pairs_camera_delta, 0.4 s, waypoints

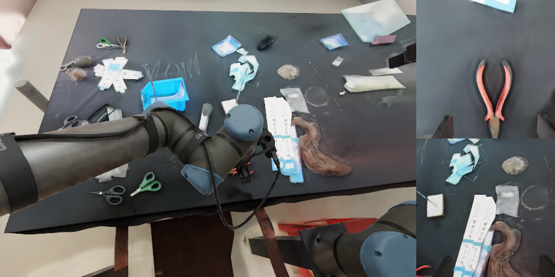R 421 -160 386, -17 0 99, 98 -12 16, 88. L 106 94 636, 13 42 90, 25 86 -44, 87. Camera 656, 8 -47 -88

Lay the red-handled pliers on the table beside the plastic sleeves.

L: position x=-2 y=+23 z=+38 rotation rx=+0.0 ry=+0.5 rz=+0.8 grip=-33
